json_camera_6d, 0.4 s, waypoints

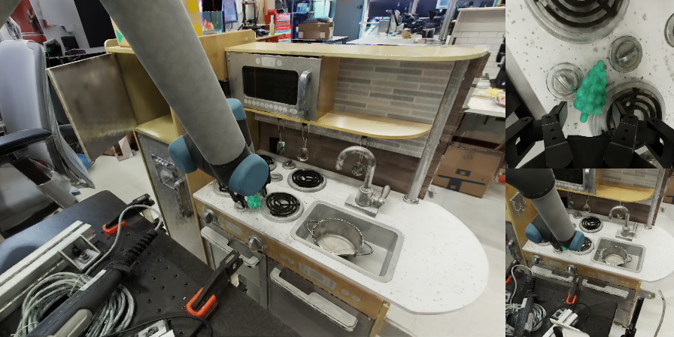R 3 88 732, 21 77 60, 84 -46 29, 56. Camera 578, -5 -84 -54
{"arm": {"position": [0.003, 0.088, 0.732], "rotation": [-0.498, -0.445, 0.744, 0.840, -0.459, 0.288], "gripper": 0.056}}

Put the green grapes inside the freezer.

{"arm": {"position": [0.006, 0.096, 0.738], "rotation": [-0.500, -0.446, 0.742, 0.839, -0.461, 0.288], "gripper": 0.057}}
